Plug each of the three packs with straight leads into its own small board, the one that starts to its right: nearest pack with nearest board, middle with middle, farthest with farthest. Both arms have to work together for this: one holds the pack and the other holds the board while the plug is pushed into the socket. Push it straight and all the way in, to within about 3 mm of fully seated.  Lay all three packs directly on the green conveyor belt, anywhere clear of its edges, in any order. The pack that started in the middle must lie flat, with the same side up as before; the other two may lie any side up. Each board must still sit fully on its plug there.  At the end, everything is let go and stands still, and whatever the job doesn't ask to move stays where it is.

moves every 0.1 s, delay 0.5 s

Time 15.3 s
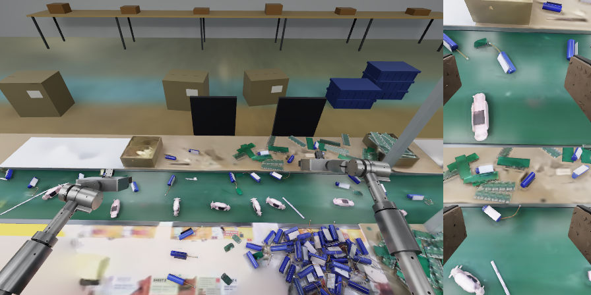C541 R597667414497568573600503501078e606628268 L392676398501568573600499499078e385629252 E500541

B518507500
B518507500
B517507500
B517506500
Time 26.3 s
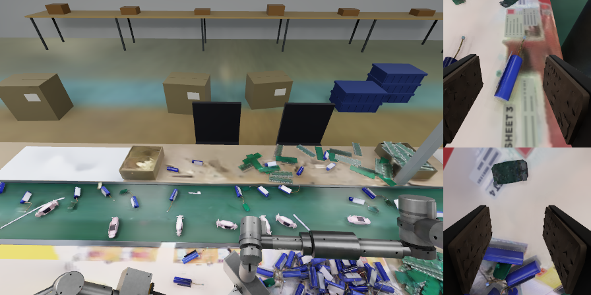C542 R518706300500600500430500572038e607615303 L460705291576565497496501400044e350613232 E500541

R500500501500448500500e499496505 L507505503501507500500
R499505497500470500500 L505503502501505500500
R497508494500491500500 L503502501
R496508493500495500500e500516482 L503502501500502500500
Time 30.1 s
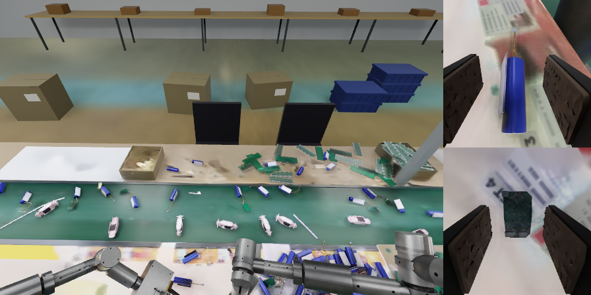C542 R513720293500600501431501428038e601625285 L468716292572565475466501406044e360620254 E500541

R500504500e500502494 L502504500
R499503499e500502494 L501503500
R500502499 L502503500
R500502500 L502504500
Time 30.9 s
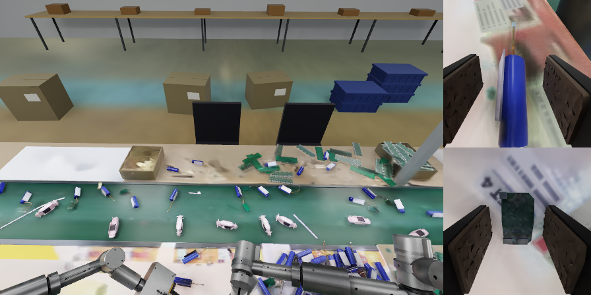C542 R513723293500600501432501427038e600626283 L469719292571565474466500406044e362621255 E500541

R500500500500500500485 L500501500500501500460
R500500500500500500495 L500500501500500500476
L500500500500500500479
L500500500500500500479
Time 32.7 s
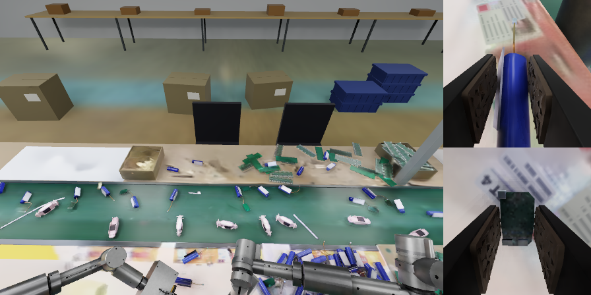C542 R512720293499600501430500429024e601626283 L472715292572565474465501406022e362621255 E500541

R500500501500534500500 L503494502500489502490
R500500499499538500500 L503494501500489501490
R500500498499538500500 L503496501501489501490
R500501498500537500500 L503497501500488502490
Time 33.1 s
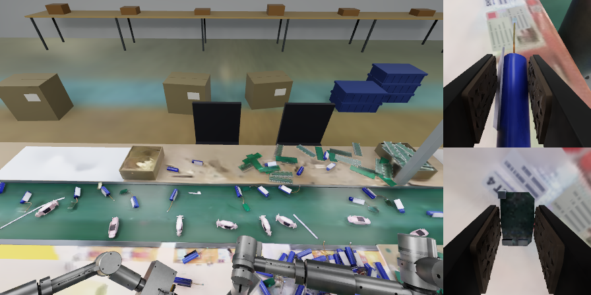C542 R512715293499600501427500431024e602626283 L472712292573565480472501404022e360620250 E500541

R500501498500537500500 L503496501500488501490
R500500499500538500500 L503497501501488501490
R500500499499538500500 L503498501500488502490
R500501498499537500500e494502482 L504497500500488502490
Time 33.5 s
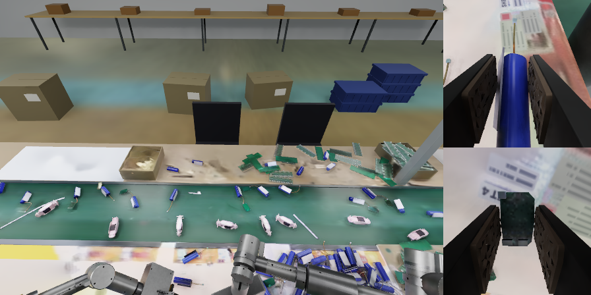C542 R512715294499600501404500473024e601628275 L473710293574567492487501401022e359619242 E500541

R500501498500538500500e494502483 L504497501500488501490
R497498504500524500500 L502499501500491501490
R493496508500510500500 L502499500500493501490
R492496511500508500500 L502498500500494501490
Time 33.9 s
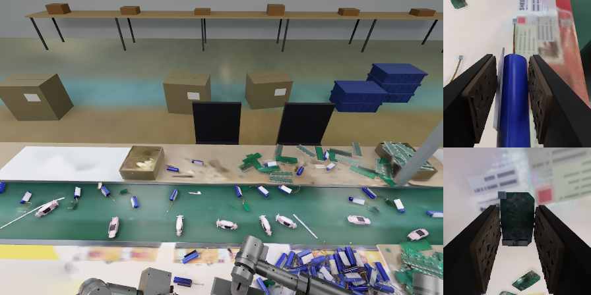C542 R512715294499600501405499532024e599631264 L474709294572569505506502400022e362619230 E500541

R492496511500507500500 L502498501499494501490
R495497506500504500500 L501500500499496500490
R495497506500505500500 L502500500500496500490
R494497509500507500500 L502499501500495501490
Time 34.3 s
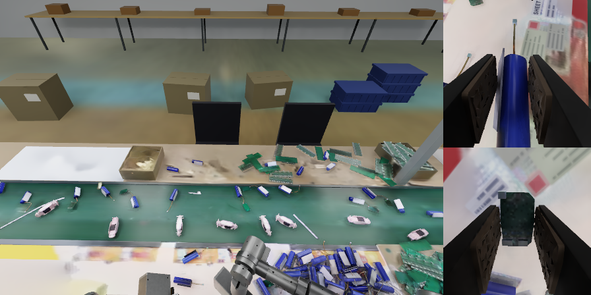C542 R512714294500600501428499569024e595631258 L476707294569570516521502402022e369618218 E500541

R493496510500506500500 L502498501500495500490
R494496508500505500500 L502499501500496500490
R494497507500505500500 L502499500500496501490
R496498505500503500500
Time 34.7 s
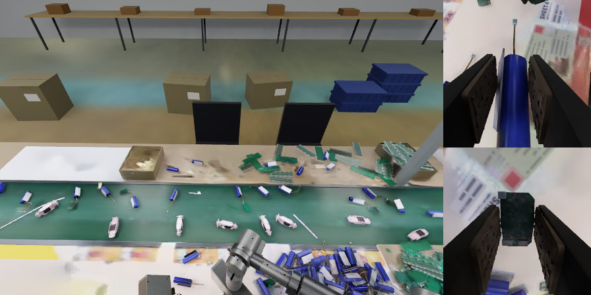C542 R509713298500600501435499576024e591631260 L477707295567571521528502404022e374618212 E500541

R497498504500503500500 L501500500499498500490
R497498505500504500500 L501500501500497500490
R496498505500504500500 L502499501
R497498505500503500500 L501499500499498500490
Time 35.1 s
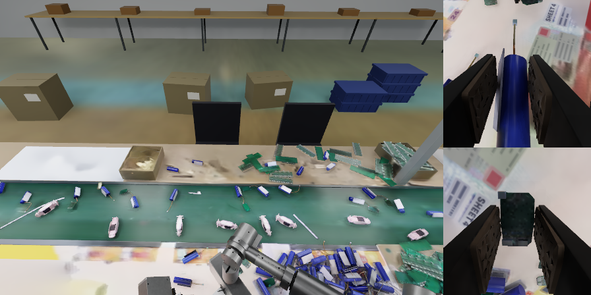C542 R506711302500600501442499581024e588630261 L478706295565571526534502406022e379617207 E500541

R497499504500503500500e500499508 L501500500499497500490
R497499504e500499508 L501500500
R498498505500502500500 L501500501500498500490
R498498504500503500500 L501500501
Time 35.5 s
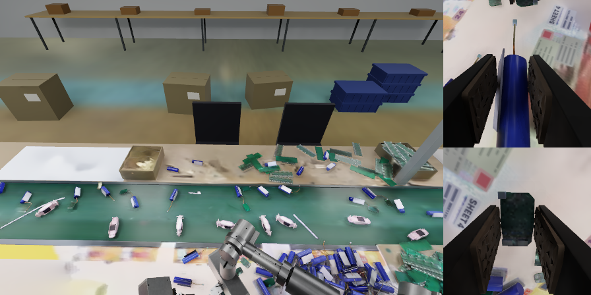C542 R505711304500600501446499584024e586630262 L478706296564571528538503407022e383616204 E500541

R498499503500503500500 L501499500500499500490
R498499502
R498499503500501500500 L502500501500499500490
R497499503500502500500 L503500502500498501490
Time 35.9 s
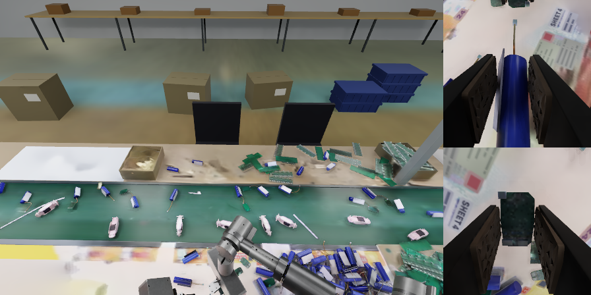C542 R504710306500600501450499587024e585629264 L479706296563572530541502409022e385615202 E500541

R497499503500503500500 L503500502
R498499504e500499508 L504499501
R498498504500502500500e501499509 L504499501500499500490
R498498504500503500500 L503500501
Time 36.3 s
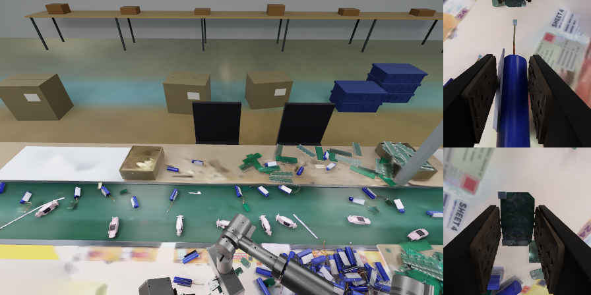C542 R503709307500600501453499588024e584629265 L479706296563572531542502409022e387615201 E500541

R499499502
R500500501
hold
hold
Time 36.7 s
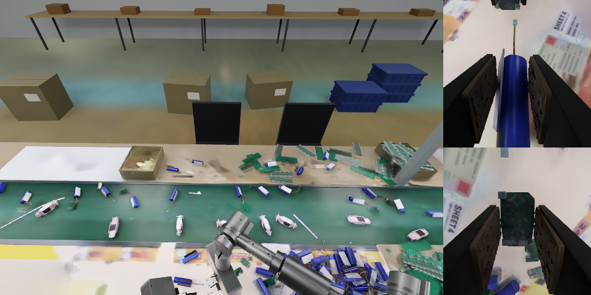C542 R501709309500600501456499590024e583629267 L480705297562572532543502410022e390615201 E500541

R500500499500500500494 L502499503500499501490
R499500499500500500494 L504499505500499503490
L506500504
R500500500500500500507 L507500503e499504506
L505500503e493504507
L504500503
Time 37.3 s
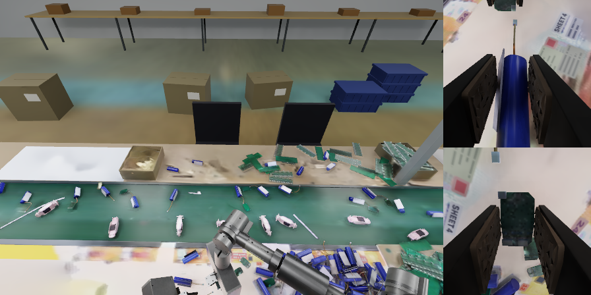C542 R501709310500600501458499591024e582628268 L481705297561572532544503410022e391615200 E500541

L504500502
L505499502
Re504500506 L503499502
Re504500506 L503500502e493504507
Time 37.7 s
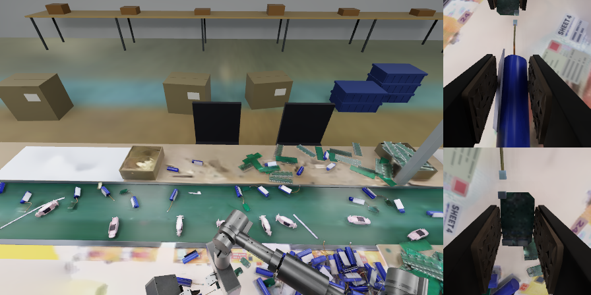C542 R502709310501600501458499591023e582628268 L483706298559574532545503411022e395615201 E500541

L504500502e492504508
L505499503
L504499503
L503499502
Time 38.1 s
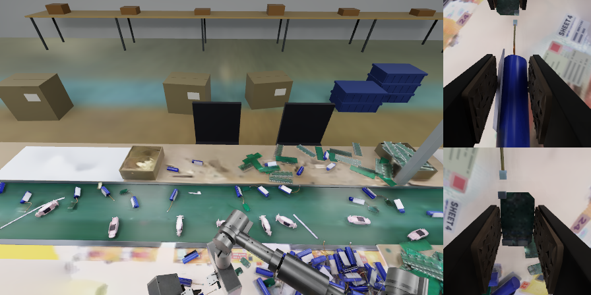C542 R503709310501600501458499591023e582628268 L484706299559574532545503411022e394616202 E500541

R498500499 L502500501
L499500500e491502504
R498499499 L497499499e488501504
R498499499 L496500499
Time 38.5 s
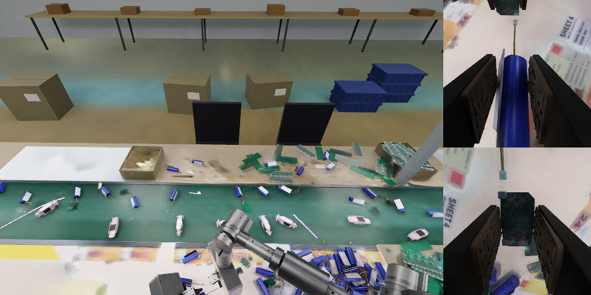C542 R503709311502600502458499591023e583628270 L485706300558574532545504411022e393617204 E500541

L496500499
L497500499
Re503500505
Re503500505
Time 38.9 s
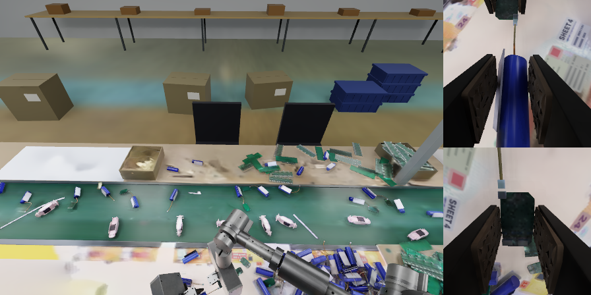C542 R503709311502600501458499591023e583628270 L485706300559574532545503411022e392618205 E500541

hold
hold
hold
R500500500500500500514
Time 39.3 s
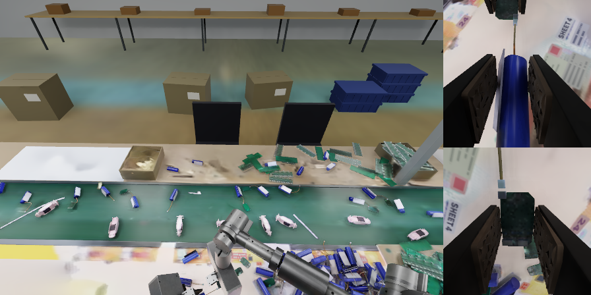C542 R502709310501600501458499591023e583628270 L485706299559574532545503411022e390617205 E500541

R500500500500500500514
hold
hold
hold
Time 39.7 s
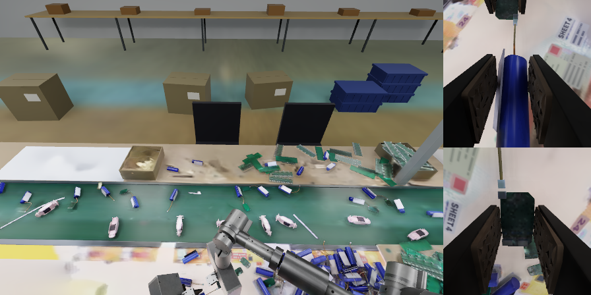C542 R502709310501600501458499591023e584628271 L485706299559574532545503411022e390617205 E500541

hold
R502494501
R504487502
R505488502
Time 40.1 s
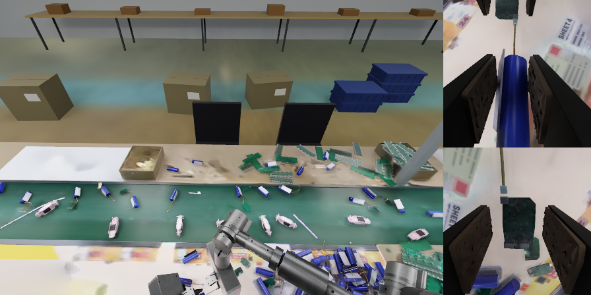C542 R501708310500600501458499591037e584628271 L485706299559574532545503411022e390617205 E500541

R504490502
R502494501
hold
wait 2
L499500506
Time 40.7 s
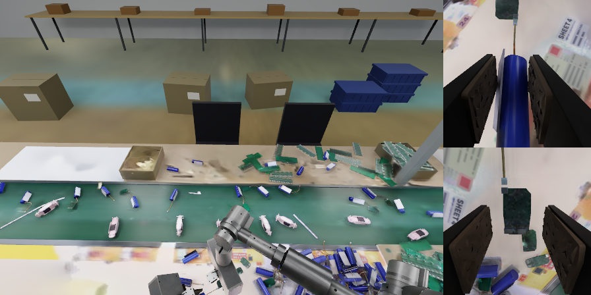C542 R502704311500600501457499590037e585628271 L485706299559574532545503411022e390617205 E500541

L499500512
L499500514
L499500514500499499490
L500500515
L500500509
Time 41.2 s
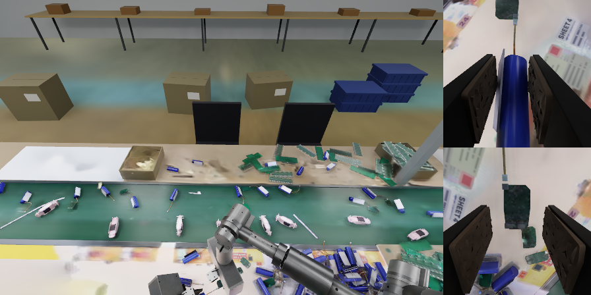C542 R503703311500600501457499590037e585628271 L485705300559574532545503411022e390618205 E500541

L500500509501500499490
L499500512
L499500514500499500490
L499500514
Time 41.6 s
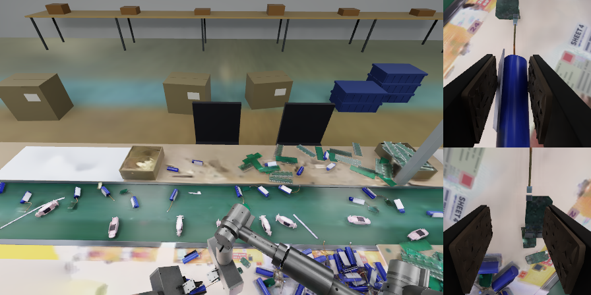C542 R503703311500600501457499590037e585628271 L485705305560573533546503411022e389620209 E500541

L499500514500499499490e495505513
L500500515
L499500515
L499500509
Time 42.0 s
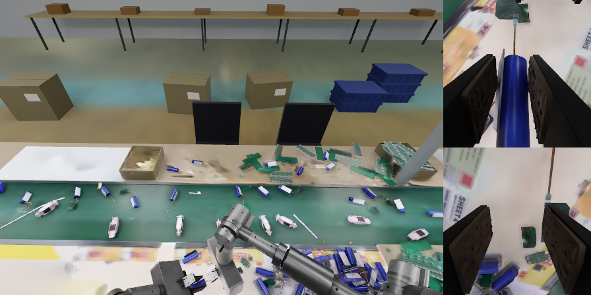C542 R503703311500600501457499590037e585628271 L484706310560573534546503411022e388622213 E500541

L500500509501499499490
L499500513
L499500515
L499500515
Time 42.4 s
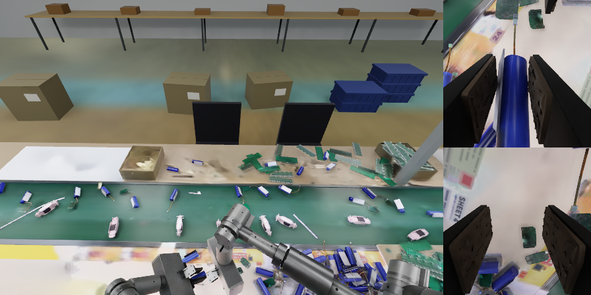C542 R503703311500600501457499590037e585628271 L484705316560572534547503412022e388624218 E500541

L499500514500499499490
L499500514
L500500515501499499490
L500500510
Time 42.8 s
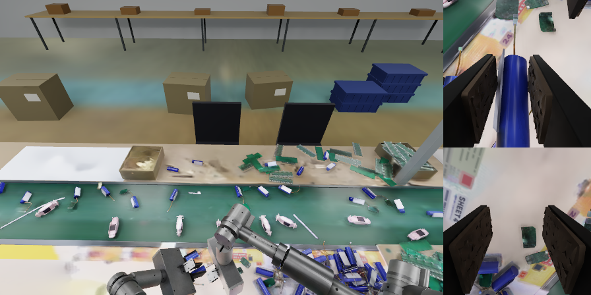C542 R503703311500600501457499590037e585628271 L484706321561571535548503412022e387625222 E500541

L500500509
L499500512
L499500515500499499490
L499500515
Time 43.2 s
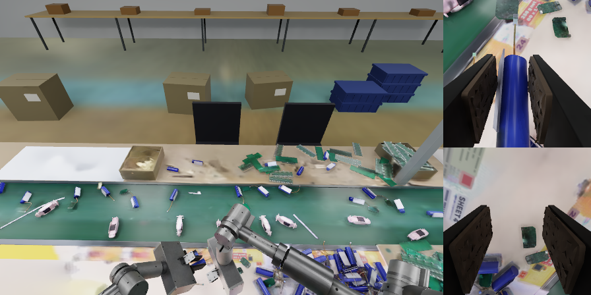C542 R503703311500600501457499590037e585628271 L483706327561571536549502413022e387626227 E500541

L499500515
L500500515501499499490
L500499514
L500499509
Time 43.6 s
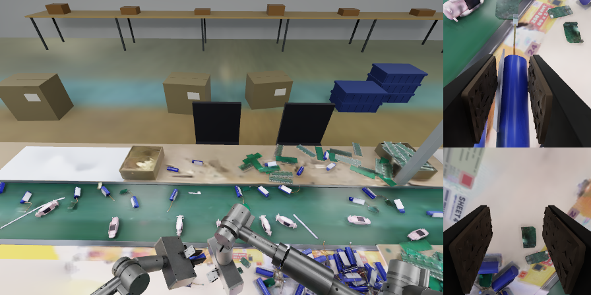C542 R503703311500600501457499590037e585628271 L483706331561570537550502413022e387627231 E500541

L499500510
L499500513
L499500515500499499490
L499500514
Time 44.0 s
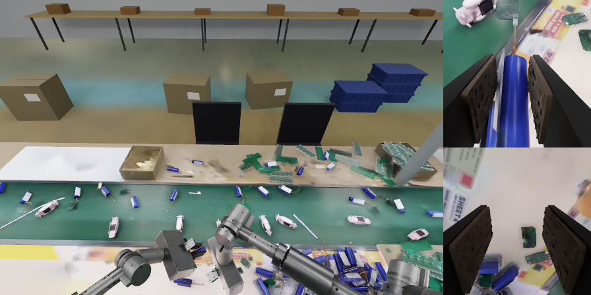C542 R503703311500600501457499590037e585628271 L483706338561569538551502414022e387628236 E500541

L499500514
L500500515501499499490
L500500515
L499500509
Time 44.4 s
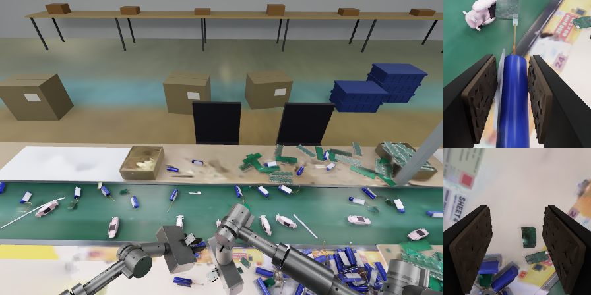C542 R503703311500600501457499590037e585628271 L482706342562569538551502414022e386629240 E500541

L499499510
L500500513500499499490
L499500515
L499500514
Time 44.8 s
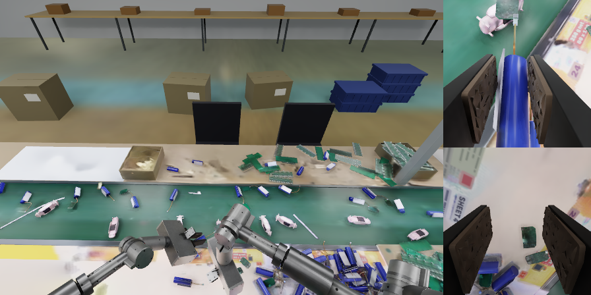C542 R503703311500600501457499590037e585628271 L482706348562568539553501415022e386629245 E500541

L499499514501499500490
L500499515
L500500514500499499490
L500499510
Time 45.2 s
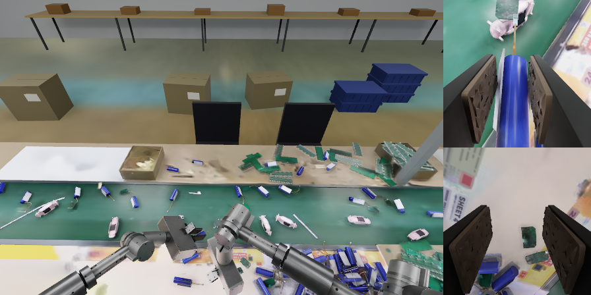C542 R503703311500600501457499590037e585628271 L482706353562567540553501415022e386629249 E500541

L499500510
L499500513
L499499514501499499490
L500499513
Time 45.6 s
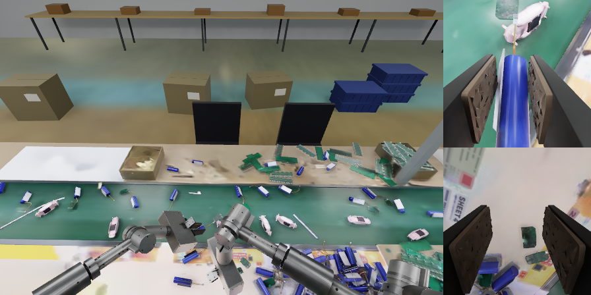C542 R503703311500600501457499590037e585628271 L481707359562567541554501416022e387629254 E500541

L500500511
L500500510
L500500509
L499500508500499499490
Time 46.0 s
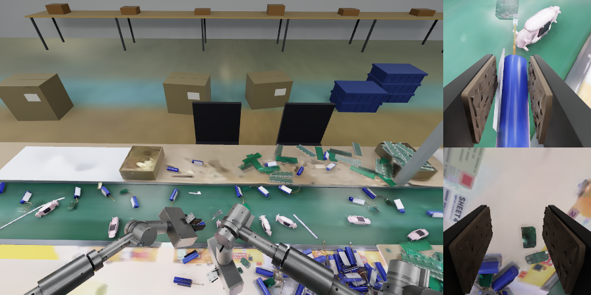C542 R503703311500600501457499590037e585628271 L481707364562566542555501417022e387629259 E500541

L499499508
L500500506
L500500506
L500499506
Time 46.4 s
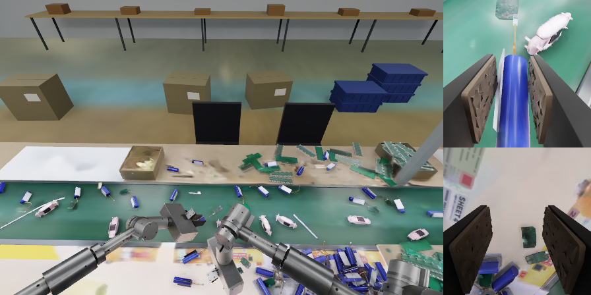C542 R503703311500600501457499590037e585628271 L481707368562566542556501417022e387629262 E500541

L500500505
L500500504
L500500505
L499500505501499499490
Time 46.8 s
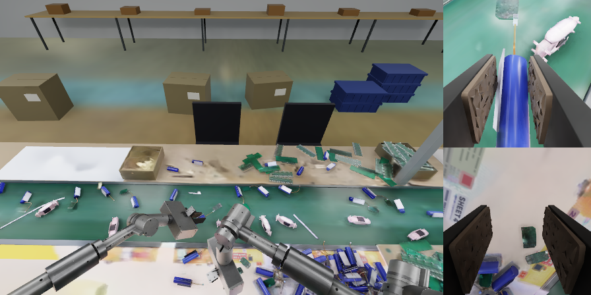C542 R503703311500600501457499590037e585628271 L480707371562565543556500417022e387628265 E500541

L500499505
L500500504
L500500505
L500500505
